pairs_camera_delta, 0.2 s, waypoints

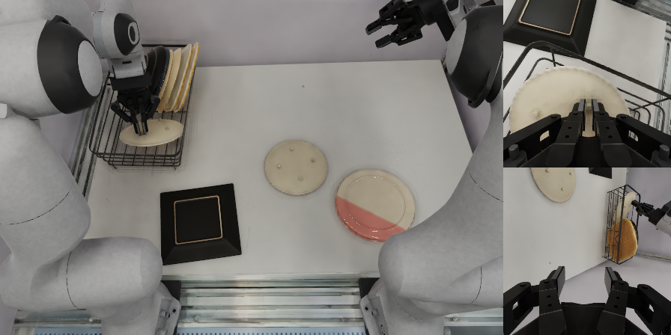R 312 -329 954, -77 32 56, -64 -37 -67, 48. L -297 -107 1030, 6 87 49, -94 21 -26, 8. Camera 973, -4 -48 -87

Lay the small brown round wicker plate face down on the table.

R: position x=+0 y=+0 z=+0 rotation rx=+0.1 ry=+0.1 rz=+0.3 grip=+1 | L: position x=-11 y=+19 z=-47 rotation rx=+2.8 ry=-2.9 rz=+0.4 grip=-7
